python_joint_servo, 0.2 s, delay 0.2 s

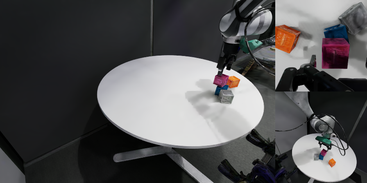R joints -14 29 -12 -113 8 140 -32, 550 -266 132, -2 0 -100, -4 100 0, 88. Camera 203 537 533, 69 -46 -56, -58 -82 -4
arm.servo_j([-0.249, 0.500, -0.208, -1.977, 0.140, 2.450, -0.563])
arm.gripper.move(0.088)

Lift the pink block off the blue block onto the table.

arm.servo_j([-0.266, 0.519, -0.194, -1.956, 0.157, 2.461, -0.594])
